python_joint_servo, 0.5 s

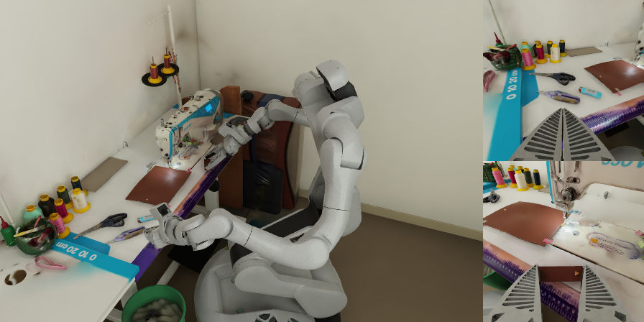R joints -119 -11 37 -151 30 -58 8, 223 -402 33, 76 -4 -65, -6 -100 0, 81. L joints 55 32 11 -108 -10 51 -48, 477 87 95, 52 -64 -56, -78 -63 0, 0. Base. Camera 307 1094 1057, -13 -81 -56, -99 16 0
right.servo_j([-2.078, -0.184, 0.652, -2.628, 0.526, -1.010, 0.145])
right.gripper.move(0.081)
left.servo_j([0.955, 0.566, 0.190, -1.887, -0.180, 0.884, -0.838])
left.gripper.move(0.000)
base.move(0.000, 0.000, 0.000)

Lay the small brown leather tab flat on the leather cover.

right.servo_j([-2.058, -0.187, 0.667, -2.650, 0.543, -1.044, 0.140])
right.gripper.move(0.077)
